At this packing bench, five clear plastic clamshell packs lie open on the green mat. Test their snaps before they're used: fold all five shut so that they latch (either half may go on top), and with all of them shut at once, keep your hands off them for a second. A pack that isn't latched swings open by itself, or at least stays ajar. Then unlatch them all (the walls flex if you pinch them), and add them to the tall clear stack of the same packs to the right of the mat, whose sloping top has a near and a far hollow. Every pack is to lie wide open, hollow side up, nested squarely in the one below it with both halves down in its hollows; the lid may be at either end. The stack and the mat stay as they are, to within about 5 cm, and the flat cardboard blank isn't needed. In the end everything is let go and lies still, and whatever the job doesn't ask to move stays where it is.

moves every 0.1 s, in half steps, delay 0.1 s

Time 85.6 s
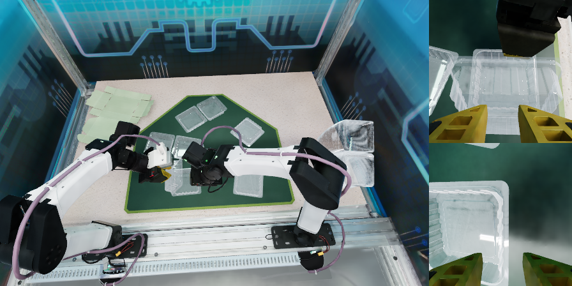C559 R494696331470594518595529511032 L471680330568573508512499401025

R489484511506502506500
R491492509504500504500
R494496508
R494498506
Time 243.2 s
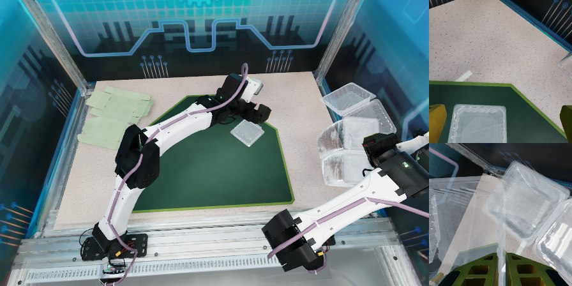C559 R616634330524555580542568440005 L548664386565558549569483430092

R525516455497552552496 L464666494489506549500
R509520483498528538496 L466634506490500531500
R500526498500510528496 L470606504489500523500
R498526504501504520496 L472592502489498519500
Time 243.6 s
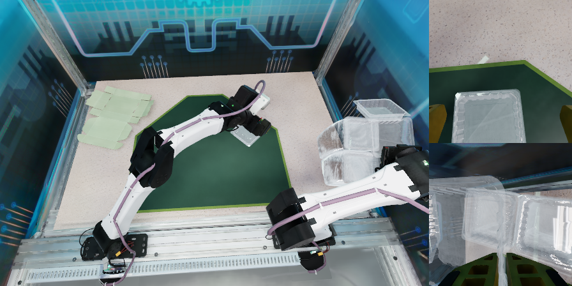C559 R622636323530564571507572431005 L549677385555568548567497426092

R496520504501502514496 L474586500487498517500
R492516504501500510496 L474584500487498517500
R492510502502500506496 L474584498487498515500
R492508502 L474582498487498515500
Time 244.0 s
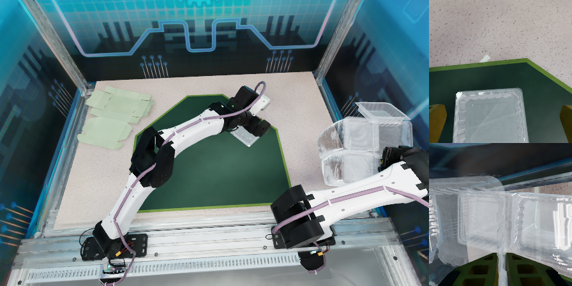C559 R624639323527567570499572431005 L548678386554569548567499426092

R492508502 L476574499487498515500
R492506502 L480556497491498511500
R492504502 L486532493494500508500
R494500502 L494508494
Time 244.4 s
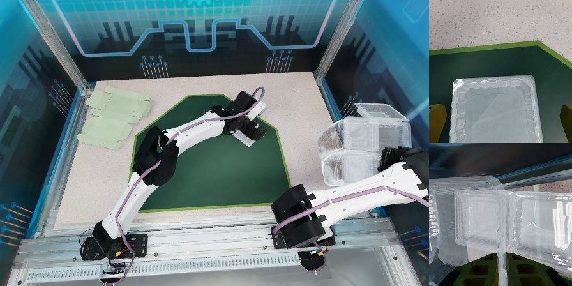C559 R624641323526567569498572431005 L545689386550574545568499427092

R494498502 L500494496
R494496502 L502492498
R494496502 L502490498
R496498502 L502490498
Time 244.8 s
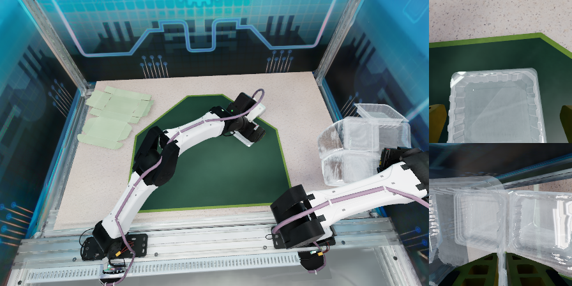C559 R623641323526567569498572431005 L545690386549575545568500427092

L502490498
L502490498
L502490500
L502490500
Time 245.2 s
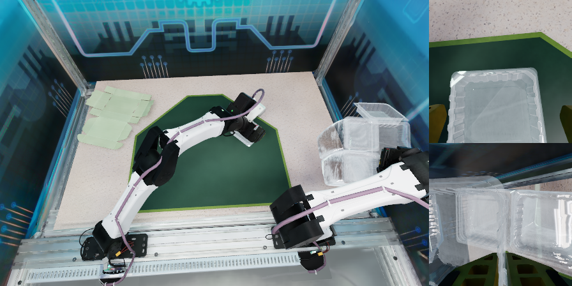C559 R623640323525567570498573431005 L545690385548575545568500427092

L502490500
L502490500
R498510504498498506496 L502490500
R498520508493498512496 L502490500
R497536512489496517496 L502492500
R501550510485498521496 L502492500
R506562496481500519496 L502492500
R507564482479500513496 L502492500
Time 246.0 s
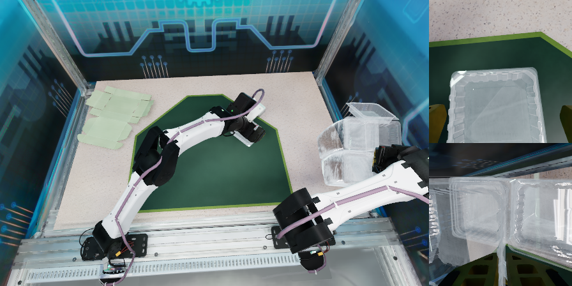C559 R621644326517570570496571430005 L545690385548575544568500427092

R506560468480502503496 L502492500
R504552460480500497496 L502492500
R505544454483500489496 L502492500
R505536450483500483496 L502492500
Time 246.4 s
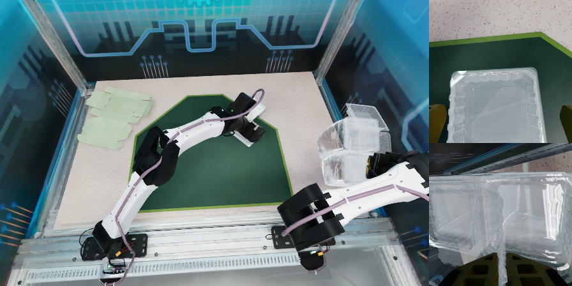C559 R621653324512575565491566425005 L545690385548575544568500427092

R501530452485498479496 L502492500
R501526454485498479496 L502492500
R502524464487498483496 L502492500
R504522472489498489496 L502492500
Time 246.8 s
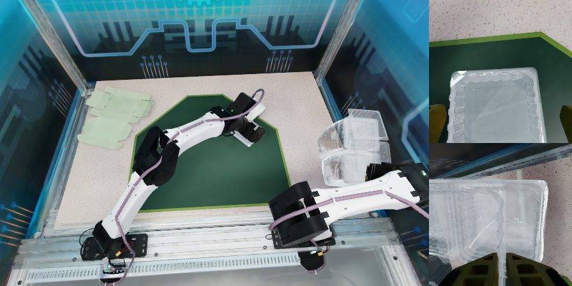C559 R620657319517576562494564423005 L545690385548575544568500427092

R503518480488500495496 L502492500
R505516482488502497496 L500492502
R507512484490502497496 L502492500
R505510486490502497496 L502492500
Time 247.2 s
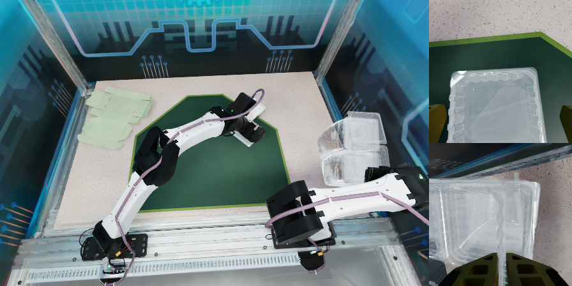C559 R620659317519577561496562422005 L545690385548575544568500427092

R507508488492502498496 L502494500
R507508488492502498496 L502494500
R507506488492502498496 L502494500
R505506490492500498496
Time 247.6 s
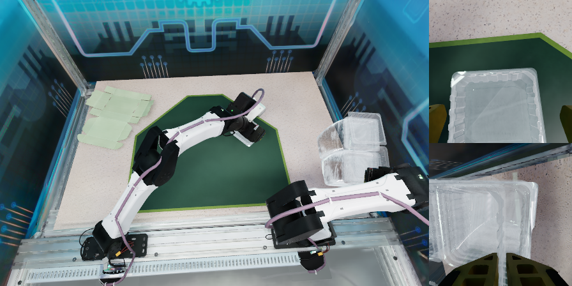C559 R620660316519578560495561421005 L545690386549575545568500427092

R504504492
R502502494
hold
hold
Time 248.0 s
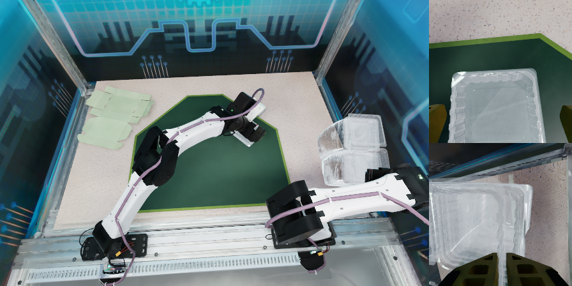C559 R621661315520579557496559419005 L545689386549575545568500427092

hold
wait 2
R500500502502502502496 L498504506
R502502502500504504496 L493508510500498500500
R502506504498504506496 L493510512
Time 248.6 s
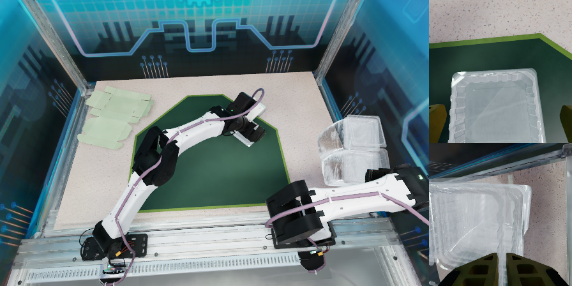C559 R621661315520580557497559419005 L545689386549575545568500427092

R504510504498506508496 L491514513500496502500
R504512504496506506496 L491514513
R504516506496504506496 L493514514
R504518508496504506496 L493514514
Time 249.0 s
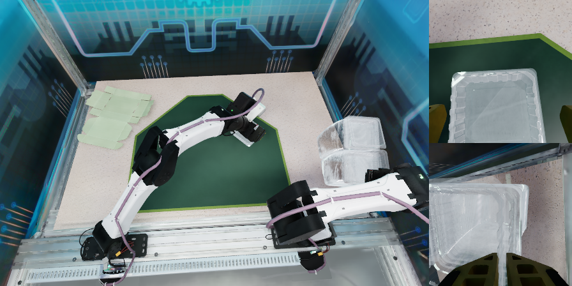C559 R621662315519581555494557418005 L545689386549575545568500427092

R505522510496504504496 L493518514
R507522510496504502496 L491524511
R507520510494504500496 L491530511496498504500
R511514509 L491534511496498504500
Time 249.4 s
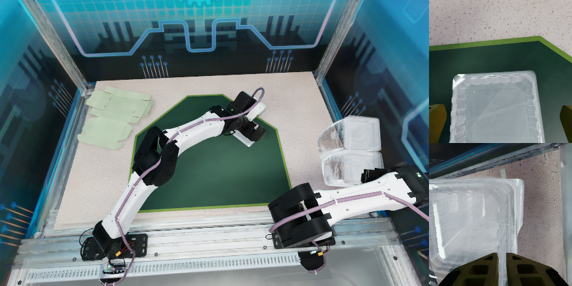C559 R619665315516584553492554416005 L545689386549575545568500427092

R509512509 L491540511496498504500
R510512505 L489550509494498506500
R508510504 L490556507494498508500
R508510502498504500524 L490560507494498508500
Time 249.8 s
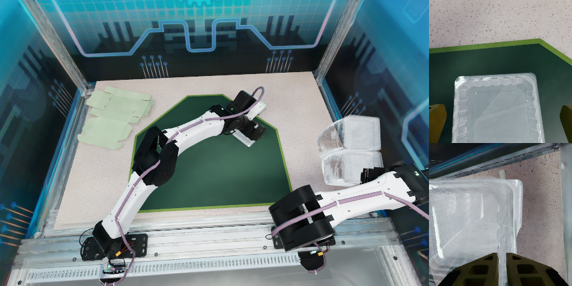C559 R620665316516584552492554416005 L545688386549574546568500427092

R508510502498504500524 L490564507492498508500
R508508502500502500516 L490564507492498508500
R508500502 L490566507492498508500
R505484490 L490566507492498508500
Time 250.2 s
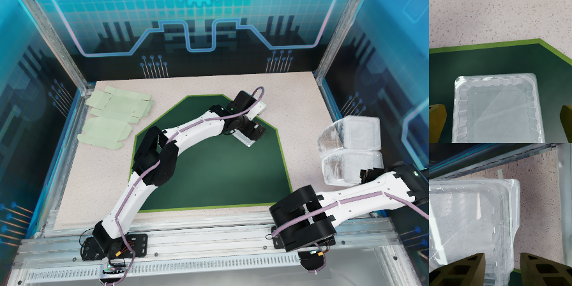C559 R620667316516585551491552415027 L545688386549574546568500427092

R497472478 L490566507492498508500
R494452474 L490566507492498508500
R487434479 L490566507492498508500
R484416501502492498500 L490564505492498508500
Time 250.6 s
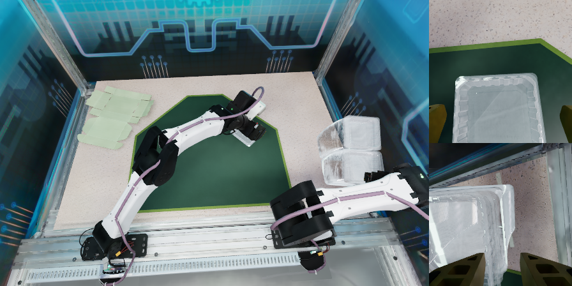C559 R622664312518585549488551415027 L545689387549574546568500427092

R481408517502492500500 L494552502494498508500
R480410527500494502540 L498528498
R480418529498498502540 L502504498
R482432529496502504540 L502492498
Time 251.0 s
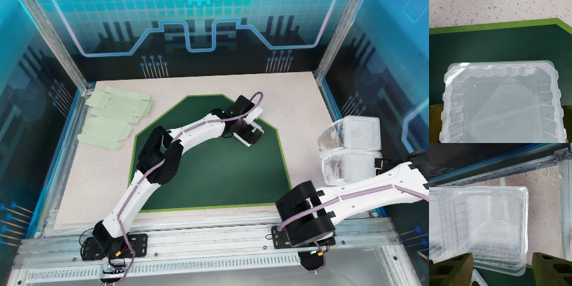C559 R622651316520584551494552415057 L543697387546578543569500428092

R486438529494506504527 L502492498
R490446527494508504516 L502496498
R493454522494510502500 L502496496
R494470508496510502500 L502496496
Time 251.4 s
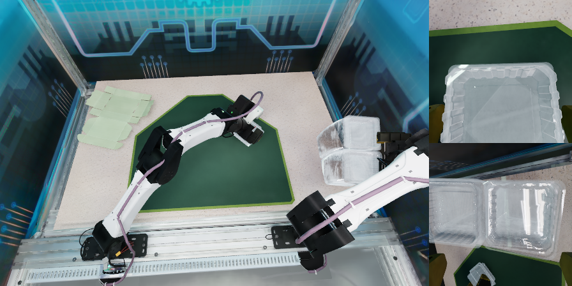C559 R621642323519585550497551414092 L544696388546577544569500428092

R494480498496510502500
R497486490496508502500
R494488492
R494488494
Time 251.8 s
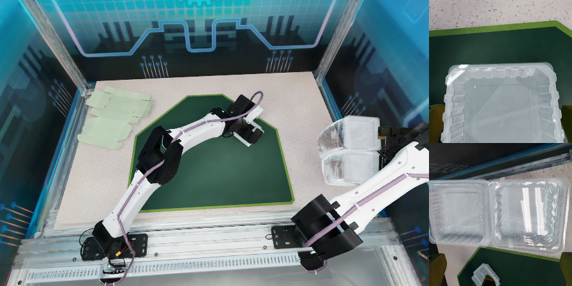C559 R621640324520585548493550414092 L543696388546578543569500428092

R494486494
R494488496
R496494498
hold
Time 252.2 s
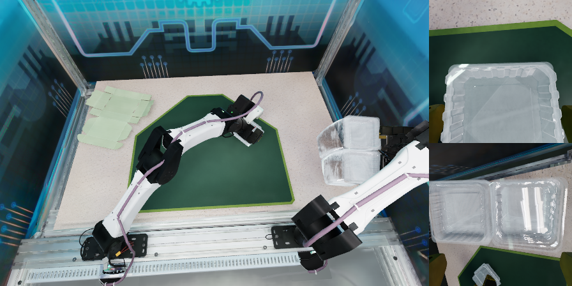C559 R620638323521586547493550413092 L543696388546578543569500428092

hold
hold
hold
hold
L500498500500500498475
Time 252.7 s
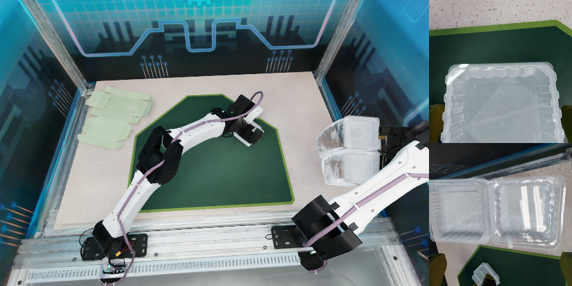C559 R620639323520586547493549413092 L543696388546578543569500428092

L498498502500500500475
L500498500500500500484
L500498500500500500485
L500498500500500498485
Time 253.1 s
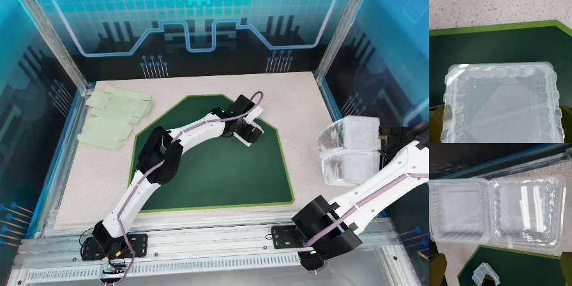C559 R620639323520586547493549413092 L543696387546578543569500428083

L500498500500500498486
hold
R500500502502498500500
R473502518506476496500 L498484496
R446504537512456493500 L496470494
R408510557521428485500 L489430485
R383512571529408482500 L481390475
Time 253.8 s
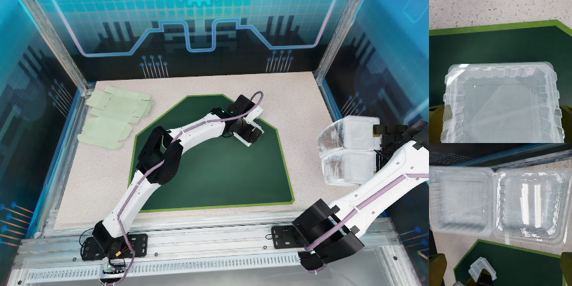C559 R615639326516585550503550414092 L543696387546578543569500428083

R367512576539392478500 L474356466502502494490
R363510580547384477500 L470338464503504490490
R357512578557380477500 L459346455504516474490
R353508573565378480500 L447372445500528462490
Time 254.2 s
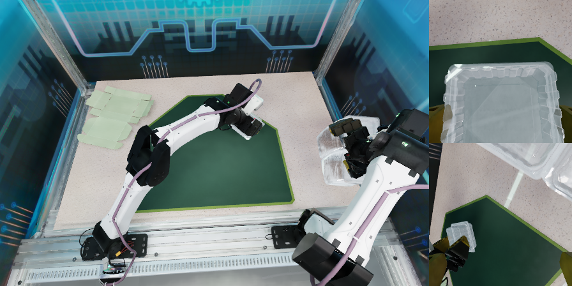C559 R593643335490577563549559436092 L540676384548575545569499427083

R352502563571380480500 L438398436501538454490
R350498555577380483500 L443392446509544442490
R347496541587382485500 L448386429520548439490
R348494529593384488500 L451378409528552436490
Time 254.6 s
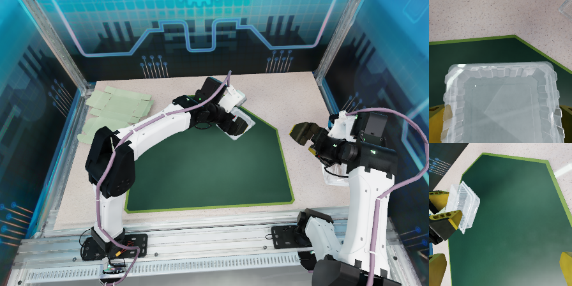C559 R569649343453562563576565492092 L526664373565567535559485420083

R349492513601388490500 L452390391534554438490
R352486501607390494500 L451402389540554440490
R357488485616394499500 L445430378543552445490
R361488472622398503500 L438448368545552449490
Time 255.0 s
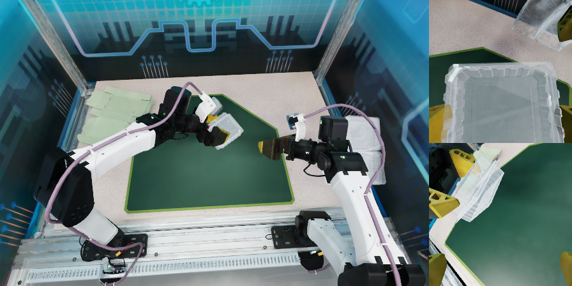C559 R545653343422542546563552558092 L514654357586545525538480410083

R369490454626406508500 L440456368545550453490
R375486442625412514500 L445452378547546457490
R396478458593432516500 L467452414540536466490
R417470477563450516500 L483460443532528476490
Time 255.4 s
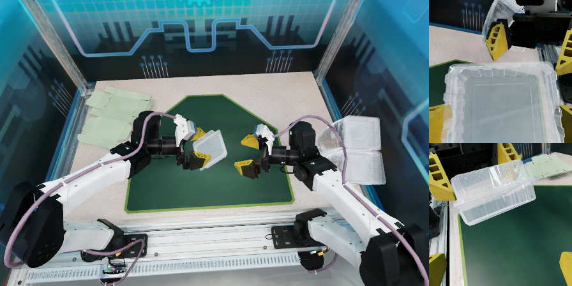C559 R523658335405526518523517596092 L503652337596525514517487402083

R446470493537468512500 L496470472523520483490
R464468496523478509500 L497484484515514491490
R480462497519484509500 L497490488510510493490
R488468495517488509500 L497494490508508494490
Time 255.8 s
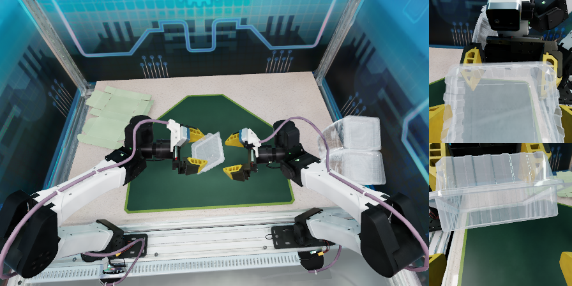C559 R514657334403522506508505600092 L502649333598517508510495401083

R494478494513490509500 L496494492508506496490
R496482494512492507500 L494498494506506496490
R496484492512492507500 L496498494506504496490
R496484492512492507500 L498498494
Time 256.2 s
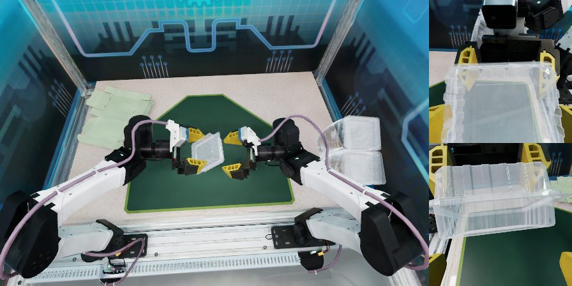C559 R514656334402521506506503600092 L502648333599516507508497400083

R496486494510492507500 L500498496
R498490496508494504500 L500496498
R500496498
hold
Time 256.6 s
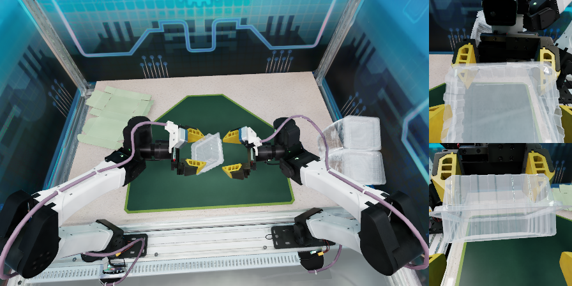C559 R513654333402518503503499600092 L501648332599514506506498400083

hold
hold
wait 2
R490500503496498498500
R480498505496496498500
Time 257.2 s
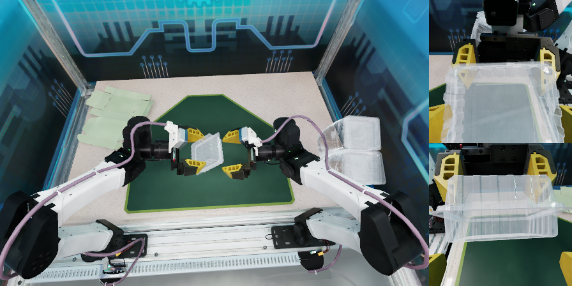C559 R513654333402517502502498600092 L501648332599514506506499400083

R468494504496492498500
R464492500496490498500
R466492498498490498500
R472494494498492500500
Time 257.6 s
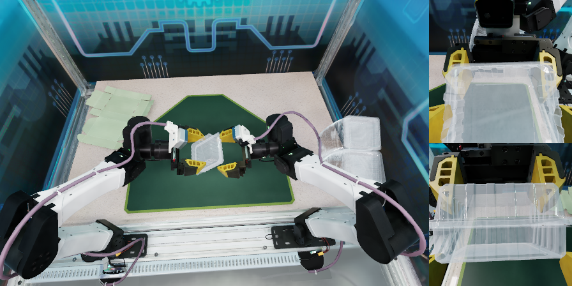C559 R509653333402518497497500600092 L501648332599514506506499400083

R484496495
R492498498
R496496502
R496496502
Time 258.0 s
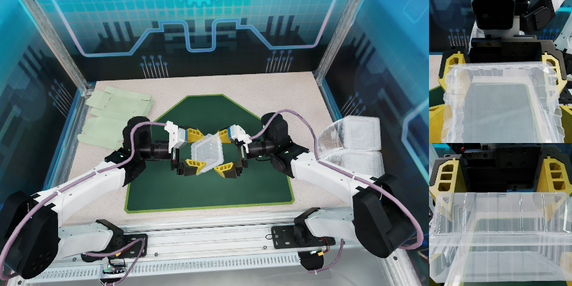C559 R506653333402518494494500600092 L501648332599514506506499400083

R496496502
R496494500
R496494500
R496496502
R498496502
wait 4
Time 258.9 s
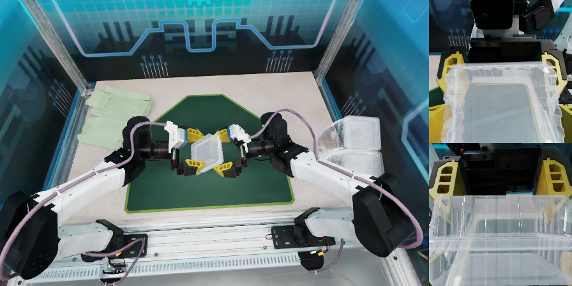C559 R506653333402518494494500600092 L501648332599514506506499400083

R500500500500500500474
R500500500500500500474
R500500500500500500480
R500500500500500500481
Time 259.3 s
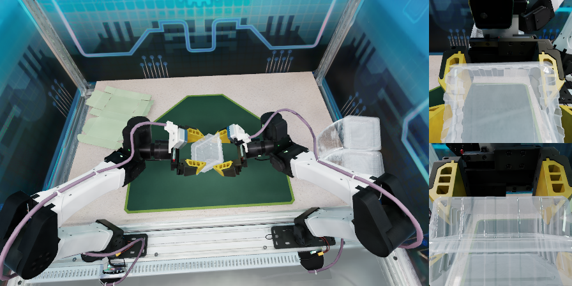C559 R506653333402518494494500600086 L501648332599514506506499400083

R500500500500500500481
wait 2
R500502500
R502504500 L498500500498500498490
R504514500500500508490 L494498500499500486490
R508522500499500512490 L490494501501500476490
R512528501499500518490 L486492501502500470490
R514526501501500518490 L488482503502502466490
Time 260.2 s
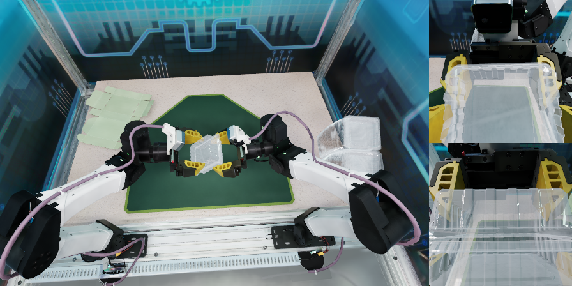C559 R506655333401515493493501600086 L500649332599509507507498400083

R512514499503500516490 L492474504504502474490
R512506499505500510490 L494470502505502480490
R510502497506500506490 L496470498505502486490
R508510494 L500482496502504492490
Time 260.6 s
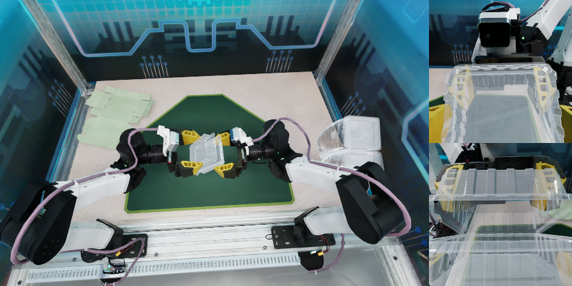C559 R506656334401508493493501600086 L499648332600498507507498400083

R514518493500502500514 L502490496498504496490
R522522495498504498508 L502496496
R552522497500510500506
R582516501502518500500
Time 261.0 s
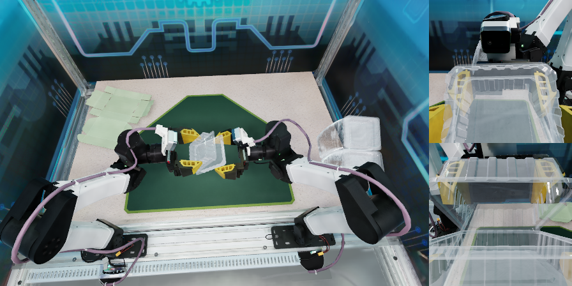C559 R508656334400507494494500600092 L499646332600496507507498400083

R598500506508526504500 L502496500490502497490
R596488506513526509500 L502492502480502495490
R577468515513526509500 L502482504455502489490
R563448522511526511500 L502472508435500484490
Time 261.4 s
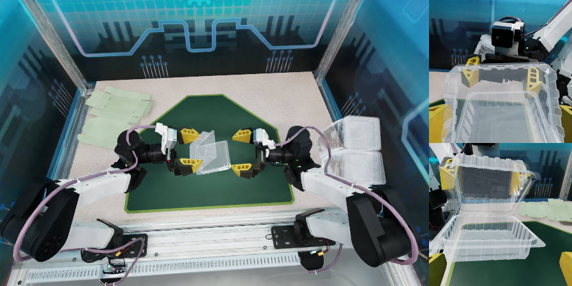C559 R522655337401504510509494599092 L499646333600494507507490401083

R526424530513512513460 L503462512409500478490
R498412538513500515460 L503456518389498473490
R471414542513490515469 L505452522376494470490
R458418540515484515488 L504446526370492468490
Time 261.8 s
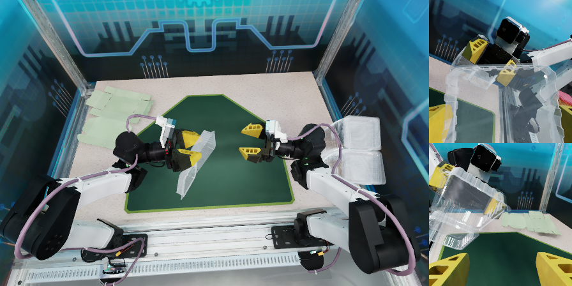C559 R526644342401496516516486598051 L499642333599489509502448415083

R447442519513484513494 L504444528380492471490
R443462509509486513500 L500438528390490471490
R450476503505492510500 L498444526415490477490
R457484509504498508500 L499454524435490482490
